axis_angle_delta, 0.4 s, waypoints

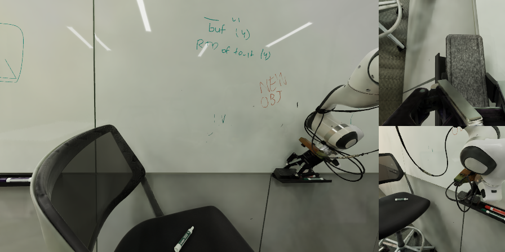R 641 -224 56, 43 50 -75, 90 -17 41, 50. Camera 109 550 369, 93 -34 -13, -33 -94 7

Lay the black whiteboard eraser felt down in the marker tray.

position: 0.0 -0.4 -1.2; rotation: -0.76 -0.41 0.51 0.6; gripper: 6.4
